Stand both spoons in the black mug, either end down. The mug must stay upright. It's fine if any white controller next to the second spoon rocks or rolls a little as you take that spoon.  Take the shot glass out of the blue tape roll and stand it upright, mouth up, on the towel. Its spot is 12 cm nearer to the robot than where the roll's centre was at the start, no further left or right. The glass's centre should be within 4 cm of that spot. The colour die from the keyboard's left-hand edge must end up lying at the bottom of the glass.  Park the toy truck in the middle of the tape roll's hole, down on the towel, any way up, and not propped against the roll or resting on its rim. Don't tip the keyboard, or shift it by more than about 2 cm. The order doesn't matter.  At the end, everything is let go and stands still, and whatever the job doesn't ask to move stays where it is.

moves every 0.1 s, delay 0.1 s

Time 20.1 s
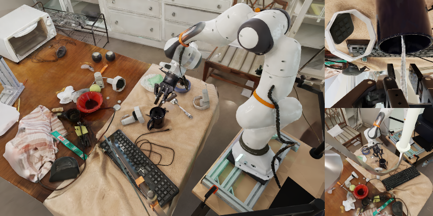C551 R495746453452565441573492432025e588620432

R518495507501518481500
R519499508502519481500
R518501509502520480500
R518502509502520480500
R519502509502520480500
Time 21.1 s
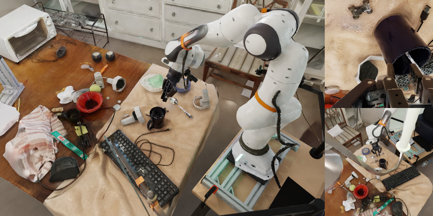C551 R503748463464584461526469409025e589617423

R518503510502521481500
R518503510502521481500
R517503510502521481500
R517503511502521481500
R516502512502521481500
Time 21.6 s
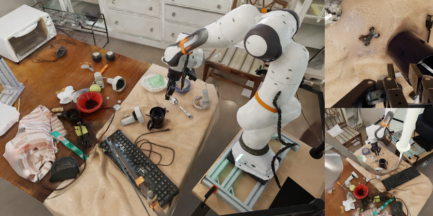C551 R509750468478593470491468406025e589616422

R514501513501521482500
R512501513501521482500
R511502513500520482500
R511504511499520482500
R511505511498520482504
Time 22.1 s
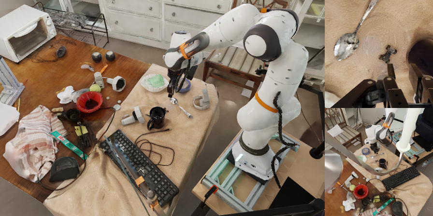C551 R513751473492597477464476410025e588617423

R511505511498521482500
R511505512497521481500
R510505511497520481500
R506504508497515486500
R505504507498513487500
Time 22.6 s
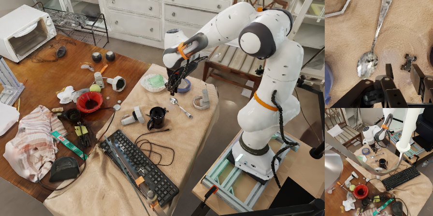C551 R517753478506597478439486422029e586619428

R506503505498512488500
R507502505498512488500
R506501503498509490500
R506501504498509490500
R506502504498510490500
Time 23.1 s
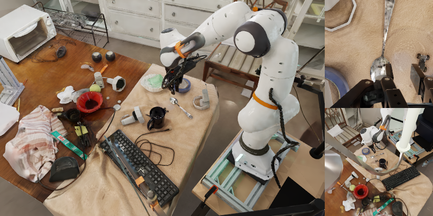C551 R519754481515596476427495432029e583622432

R507502504498511489500
R505502502498508491500
R503501500498505494500
R502500498498502496500
R502499497498501497500
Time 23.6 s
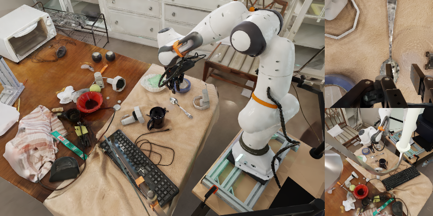C551 R520755483519595475422499437029e582623434

R503498497498501497500
R503498496498500497500
R502498497
R501499498
hold
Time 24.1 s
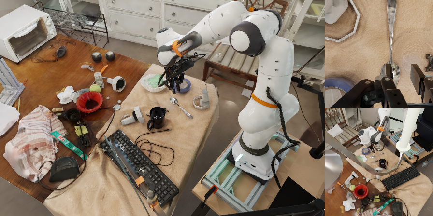C551 R520754482522594473422500438029e581624435

hold
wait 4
R503508497
R506516494
R511529488500501501500
R515540484
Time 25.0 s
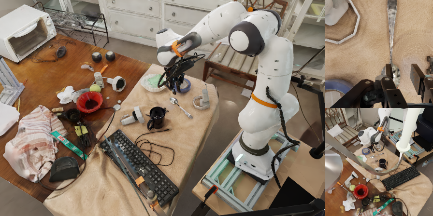C551 R522758480523593472422500438029e580625436

R514537486
R514536486502501501495
R512532487502501501495
R510527489502501502500
R507525491502501502500
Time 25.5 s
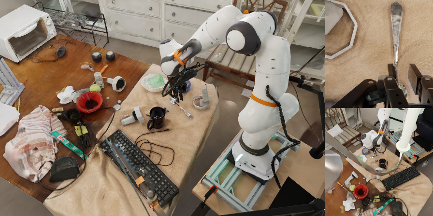C551 R526770476523593471421500438024e579627439

R505522494502501502500
R503519496503501502500
R502517497503501502500
R501515498503501502500
R501513498
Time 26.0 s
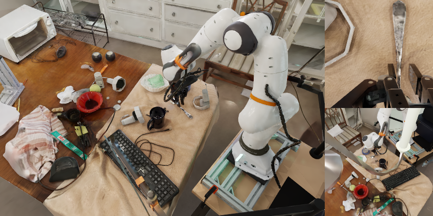C551 R527776475523593471421500439024e578629442

R501510499
R501510499
R501511499
R501510499
R501508499
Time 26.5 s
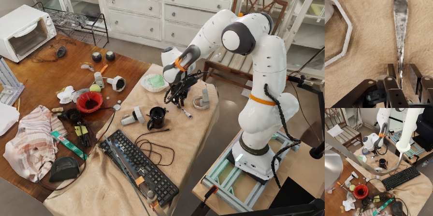C551 R527779475522593471421500439024e577630443

R500506499
R500505499
R500505499
R500505499
R500505499
R500505499
R500505499
R500505499501500502476
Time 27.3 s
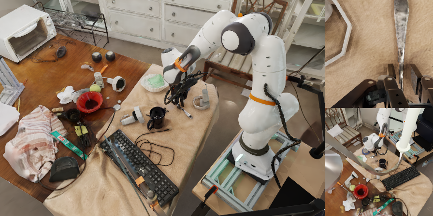C551 R527779475523593471421501439024e577630443

R500505499501500502476
R500505498501500502479
R500505497501500502489
R500504497501500502494
R500504497501500502494
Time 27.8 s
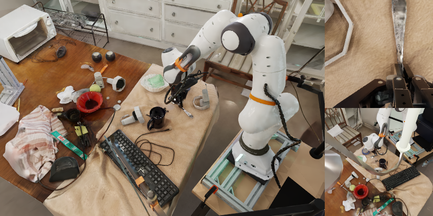C551 R528779475522593472421501439006e578629442

R500504497501500502494
R500504497
R500504497
R500504497
R500504497
R500504497
R500504497
R500504497
R500504497
R500504497
R500504497
R500504497
R500504497
R499495496501496505494
R498485496501492509494
R496474494502487513494
R494463491501484516494
R493457488501482519494
R492455486501481520494
R492456484502480520494
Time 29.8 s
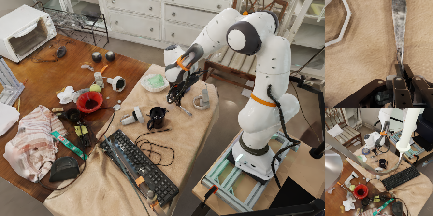C551 R523771474511597476434489426006e581625436

R491459482502479520494
R490461482502479520494
R489462482503479520494
R489463484503479520494
R490463485504479520494
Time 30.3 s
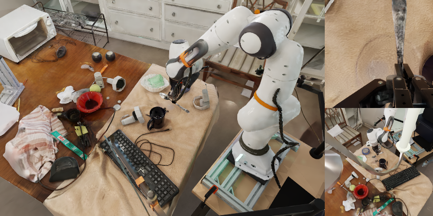C551 R516759468493597477458476412006e587618425

R490464485504479520494
R490464486504479520494
R489464486504479519494
R488464485504479519494
R488464483503479519494
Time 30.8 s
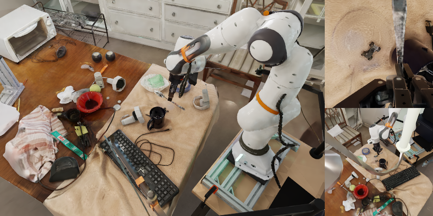C551 R509748463475594476490472404006e591614413

R487463481503479519494
R486462480502478520494
R485462480502478520494
R485462480502478520494
R484462481502479521494
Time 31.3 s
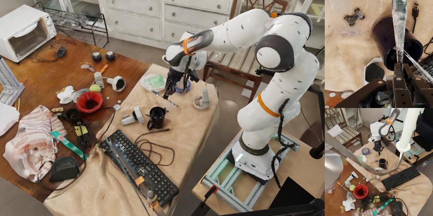C551 R503738458464588470517475405006e593613407

R482465481502479521494
R481467481502479521494
R481472482502479522494
R482477484502479522494
R487482489501484517494
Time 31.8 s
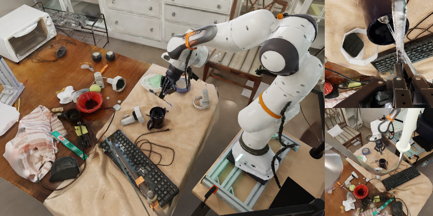C551 R498731451454580462544483412006e595612403

R487485491501486516494
R486486492500487516494
R485487491500487516494
R487488494499489514494
R486489494499490513494
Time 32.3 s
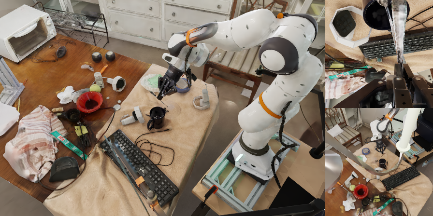C551 R496729448451575456558491419006e595612405

R486490494499490513494
R485490493500489514494
R486490495500491513494
R488489497499493511494
R489489499499496508494
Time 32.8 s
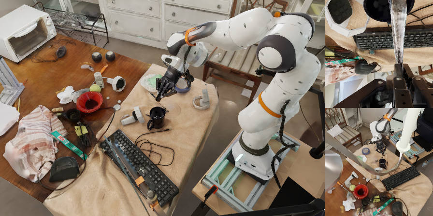C551 R494730445449571451567496426006e594613407

R490489500499497507494
R491489501499498507494
R492489500499498506494
R494491501499499505494
R496494501499499503494
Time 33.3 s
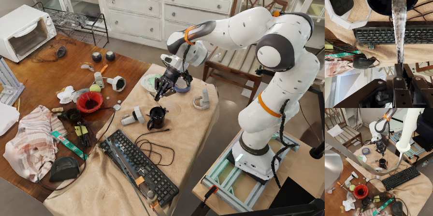C551 R493727445447568449568499427006e593613408

R498497501
hold
hold
hold
hold
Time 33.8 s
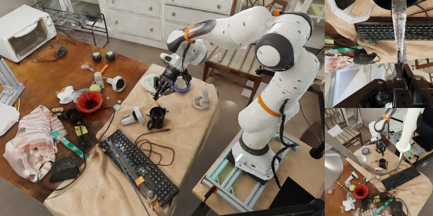C551 R492727446446567449569500428006e593613410

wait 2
R501509500
R501518500
R500533500
R500544500
R500542501
R500541500
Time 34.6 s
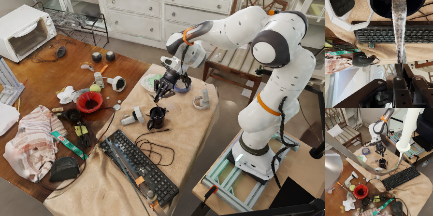C551 R492736446446565447569499428006e590615415

R500537499
R499531500503501499494
R498527499503501499494
R498523499503501499494
R498520499503500499494
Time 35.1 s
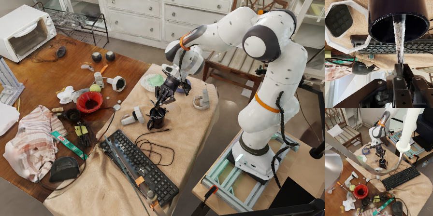C551 R493745446445565447569498427006e587617422

R498516499504500499494
R497515499504500499494
R496514499503501499494
R496514499503501498494
R497515499503500498494
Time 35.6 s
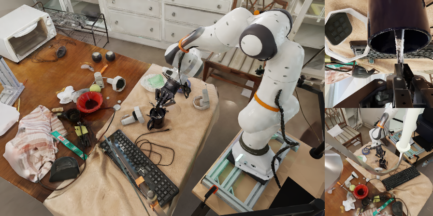C551 R493749446445565447569499427006e585618425

R497512499503500498494
R497509499503500499494
R497507500503500499520
R497505500503500499520
R497505500503500499519
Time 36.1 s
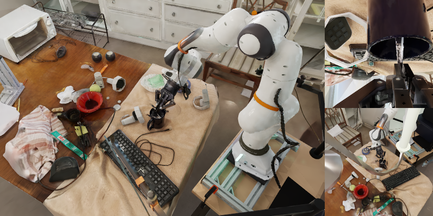C551 R493751446445565447569499427017e584619426

R498505499503500498509
R498505499503500498500
R499504498
R500502499
hold
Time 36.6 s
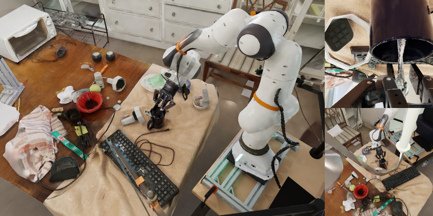C551 R492752445446567449569500428026e584619426

R502500500
R502500500
R502500500
R502500500
R502500500
R502500500
R502500500
R502500500
hold
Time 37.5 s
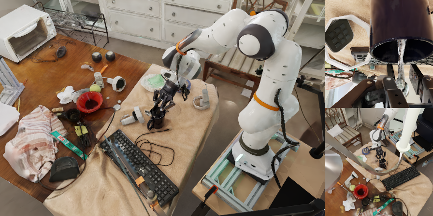C551 R492752445446567449569500427026e584619426

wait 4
R505491504
R509483508
R514472515500500500506
R517462520500499500506
R513463524500502494509
R506467527500506488500
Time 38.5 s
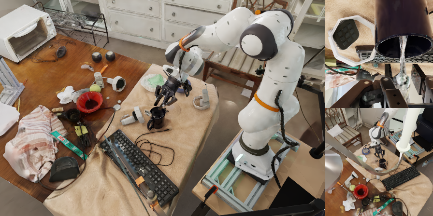C551 R495746452446568451567500425033e587617423

R495475529501509483506
R486481531501511480500
R481488535502513478505
R478493537502514477500
R478497539502514477505
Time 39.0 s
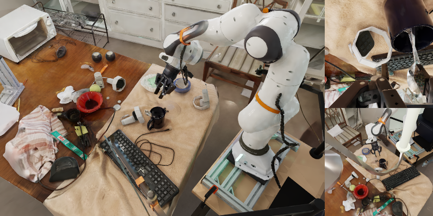C551 R494738464457581460552486416041e588616421

R480501541502514477500
R485505543501514477505
R489508543501514477500
R495510542500514477505
R500511540500514477500
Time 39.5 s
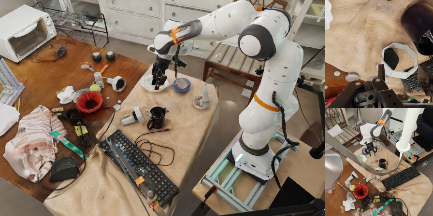C551 R491738479477593471527477407049e583620427

R506512540500514476505
R510513539500514475500
R515515539501515475505
R517516539501515475500
R519517539501514475505
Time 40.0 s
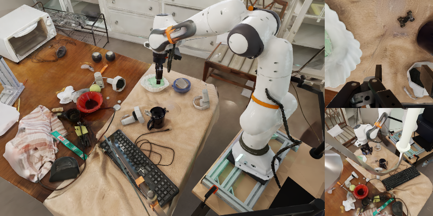C551 R497741492499597474501474403056e577626435

R520516539501514474500
R520516540501514474505
R520516540502514474500
R520517541502514474505
R520517541502514474500
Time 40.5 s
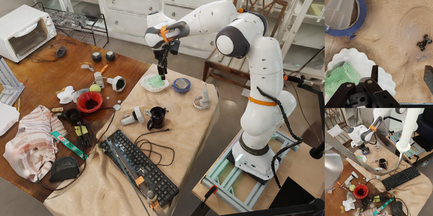C551 R506745503519595474478478405062e570634442

R520517541502515474506
R519517539503514475500
R512514531502510480500
R510512527502508482500
R508510524502507483500
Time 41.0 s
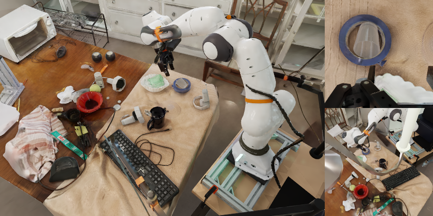C551 R514750515538587469457487411068e562647451

R508508522502506484500
R507507520502505486500
R505507516502503488500
R505506514502503489500
R505505512502502490500
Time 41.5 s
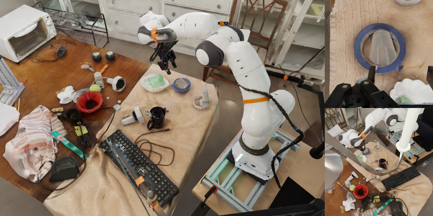C551 R517752520545583467450493414068e558657455

R505504511502502490500
R505505511501502490500
R505505510501502491500
R503505508501501493500
R502504506501500494500
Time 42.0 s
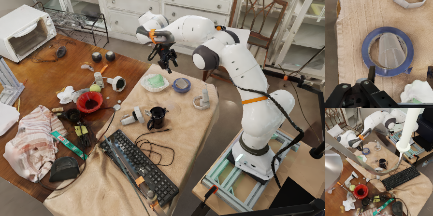C551 R518752523549580466447496416068e556663457

R501502503501500495500
R501501502501499495500
R501501501501499495500
R502501501501499495500
R501502500501499496500
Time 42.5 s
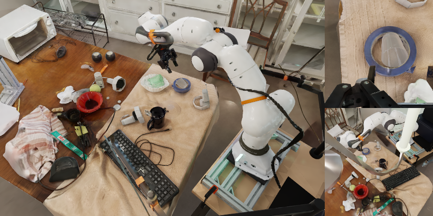C551 R518752523550579466446498416068e555666458

R501503500
R501502501
hold
hold
hold
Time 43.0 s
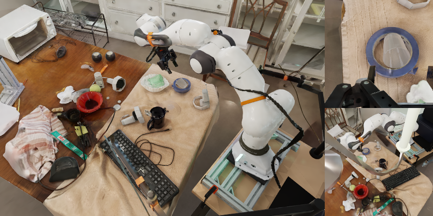C551 R518753524553578467447500415068e554669458

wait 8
R500499498
R499499498
R499499498
R499499498
R499499498
R503506495498499499500
R508513491497499497500
R514524487496498494500
R517530485495497492500
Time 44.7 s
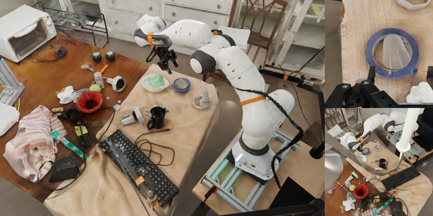C551 R520755522554577466447499415068e554669458

R515528489496497492500
R513527492497497492500
R511523494498497493500
R509517497499497494500
R508514498499497495500
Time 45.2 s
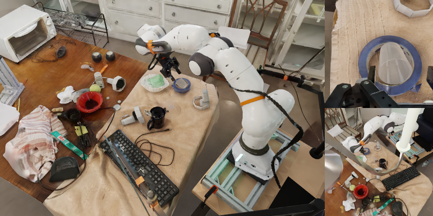C551 R524765517560570462448498415068e553673459

R507512499499497495500
R507511500499497495500
R506510501500497496500
R505511502500497496500
R505511502500497496500
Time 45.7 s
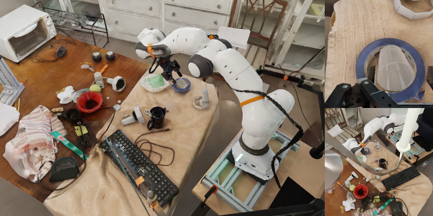C551 R526767516562568461448498414068e552675459

R505511502500497496500
R505510503500497496500
R504508504500497497500
R502505505500497497500
R501504505501497498500
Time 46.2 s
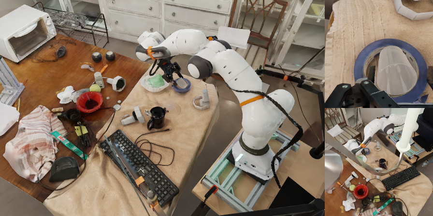C551 R528770515564566460449498414068e552676459

R500503506501497498500
R500503506501497498460
R500503506501498499460
R500503505501499499460
R501502504500499499460
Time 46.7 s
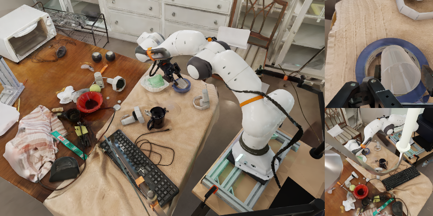C551 R527770515566565462451499413050e551678459

R501501503500500500460
R500501502500500500460
R500501501501500500460
hold
hold
